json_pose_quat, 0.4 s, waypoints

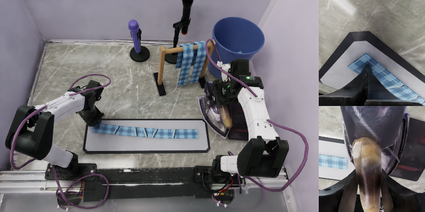R 273 -304 164, 42 9 -90, 21 -98 0, 37. L 210 232 25, 13 12 -98, 69 -72 1, 0. Camera -217 -6 980, 49 -4 -87, 1 -100 6
{"right": {"position": [0.273, -0.304, 0.164], "rotation": [0.024, -0.970, -0.102, -0.221], "gripper": 0.037}, "left": {"position": [0.210, 0.232, 0.025], "rotation": [0.029, -0.924, -0.373, -0.082], "gripper": 0.000}}

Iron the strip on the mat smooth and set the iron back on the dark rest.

{"right": {"position": [0.254, -0.236, 0.155], "rotation": [0.027, -0.967, -0.146, -0.207], "gripper": 0.000}, "left": {"position": [0.204, 0.235, 0.016], "rotation": [0.030, -0.925, -0.372, -0.074]}}
